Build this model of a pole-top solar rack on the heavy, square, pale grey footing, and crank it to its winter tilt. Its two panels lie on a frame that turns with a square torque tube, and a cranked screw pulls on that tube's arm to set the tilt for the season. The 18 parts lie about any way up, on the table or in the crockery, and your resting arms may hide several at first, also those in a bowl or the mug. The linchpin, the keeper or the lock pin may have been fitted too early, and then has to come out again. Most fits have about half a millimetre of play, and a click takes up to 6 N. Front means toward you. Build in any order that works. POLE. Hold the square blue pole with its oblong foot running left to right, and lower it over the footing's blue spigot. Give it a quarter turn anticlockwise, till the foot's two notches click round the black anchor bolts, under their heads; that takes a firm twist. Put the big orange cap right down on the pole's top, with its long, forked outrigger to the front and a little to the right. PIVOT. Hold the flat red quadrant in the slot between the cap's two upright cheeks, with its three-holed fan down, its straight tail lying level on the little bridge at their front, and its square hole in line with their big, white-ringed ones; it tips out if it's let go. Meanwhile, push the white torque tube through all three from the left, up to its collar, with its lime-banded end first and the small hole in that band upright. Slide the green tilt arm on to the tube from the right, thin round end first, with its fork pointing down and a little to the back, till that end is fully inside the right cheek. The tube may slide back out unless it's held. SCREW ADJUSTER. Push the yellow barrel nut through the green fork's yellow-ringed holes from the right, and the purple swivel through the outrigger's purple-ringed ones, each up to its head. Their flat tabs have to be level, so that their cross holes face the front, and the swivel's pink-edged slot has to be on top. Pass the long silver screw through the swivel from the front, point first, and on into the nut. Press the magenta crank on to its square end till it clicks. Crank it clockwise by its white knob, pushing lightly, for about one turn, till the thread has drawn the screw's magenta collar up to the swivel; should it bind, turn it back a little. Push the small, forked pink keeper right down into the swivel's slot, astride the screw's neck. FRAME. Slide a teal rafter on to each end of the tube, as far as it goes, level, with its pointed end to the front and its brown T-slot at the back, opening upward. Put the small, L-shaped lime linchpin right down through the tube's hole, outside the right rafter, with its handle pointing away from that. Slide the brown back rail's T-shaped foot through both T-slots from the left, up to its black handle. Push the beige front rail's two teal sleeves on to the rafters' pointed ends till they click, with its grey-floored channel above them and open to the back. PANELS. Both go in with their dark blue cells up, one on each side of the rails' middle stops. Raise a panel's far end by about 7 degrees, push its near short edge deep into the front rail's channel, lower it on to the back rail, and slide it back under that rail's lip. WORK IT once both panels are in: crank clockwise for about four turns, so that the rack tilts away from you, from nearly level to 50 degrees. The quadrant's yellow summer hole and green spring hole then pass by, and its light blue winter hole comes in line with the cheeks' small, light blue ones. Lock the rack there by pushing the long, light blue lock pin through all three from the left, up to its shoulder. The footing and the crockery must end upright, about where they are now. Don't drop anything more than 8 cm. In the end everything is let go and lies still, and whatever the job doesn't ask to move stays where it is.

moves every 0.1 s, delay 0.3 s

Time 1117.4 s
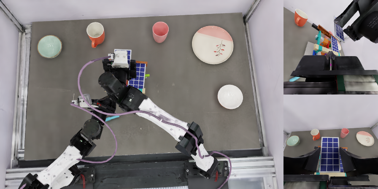C575 R477788363502527596600499498069 L470803332523506597570430488000

L499509499497500503500
L499504500
hold
hold
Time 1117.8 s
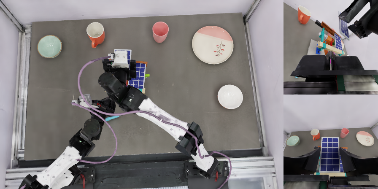C575 R477788363502527596600499498069 L468808331522513597574433492000

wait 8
L500500502
L501501504
L501502506
L502505507
L502503506
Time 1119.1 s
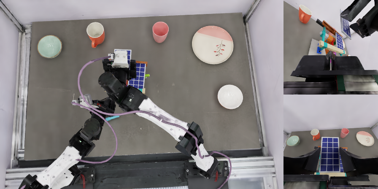C575 R477788363502527596600499498069 L468808331522513597574434492000

L502500506
L502497506
L503496506
L503495507
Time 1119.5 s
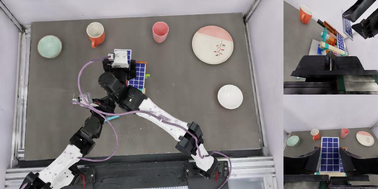C575 R477788363502527596600499498069 L468809333521514597575434493000

L504492507
L504490508
L504487509503500498500
L504485509503500498500
